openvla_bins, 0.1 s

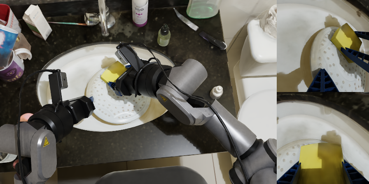R -59 -48 1065, -59 -13 80, 66 -64 39, 67. L -138 23 1031, 37 -34 86, 86 -23 -46, 0. Camera 990, 0 -27 -96

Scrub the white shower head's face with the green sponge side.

128 132 129 122 129 127 67 127 128 128 128 128 128 0
